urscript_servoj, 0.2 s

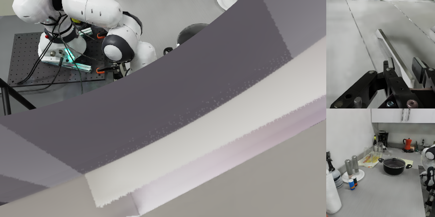R joints -23 95 -18 -84 -63 129 82, 179 -444 -246, -63 -66 -40, 29 28 -92, 33. Camera 366 -777 1100, 4 38 -92, 100 -9 0
servoj([-0.4029, 1.6550, -0.3211, -1.4604, -1.0939, 2.2589, 1.4257])
rq_move(158)

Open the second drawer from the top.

servoj([-0.4183, 1.6653, -0.3259, -1.4442, -1.1268, 2.2841, 1.4268])
rq_move(157)
